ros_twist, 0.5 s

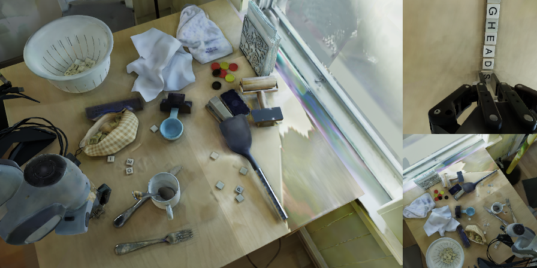R 367 102 19, 0 1 -100, 100 2 0, 17. Camera 393 -240 897, 35 29 -89, 65 -76 1

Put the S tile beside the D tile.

twist: {linear: {x: 0.002, y: 0.000, z: -0.003}, angular: {x: 0.00, y: 0.00, z: 0.00}}
gripper: {position: 0.006}
